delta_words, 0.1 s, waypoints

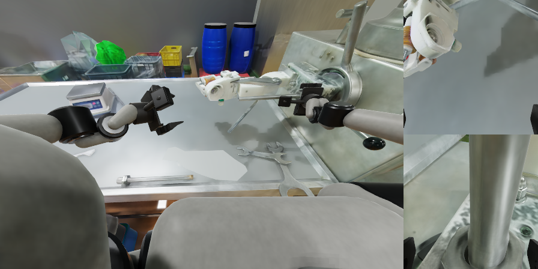R 448 304 526, 25 35 90, -4 -93 37, 83. L -88 247 355, 69 34 64, 32 64 -70, 89. Base. Camera 566, 0 72 70, 100 0 0

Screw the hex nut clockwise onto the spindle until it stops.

R up 6 tipnear 10 cw 1 open 1 L right 0 tipaway 0 open 1 B500500500
